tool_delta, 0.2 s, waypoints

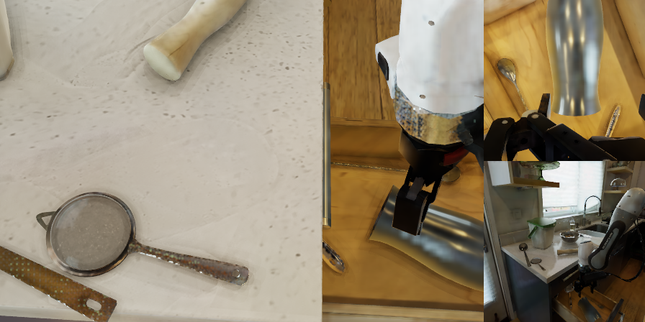R 220 687 304, 16 98 -11, -48 -2 -88, 88. Camera 525, 1 89 46, 100 -1 0

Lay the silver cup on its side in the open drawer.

R513486493502502499500
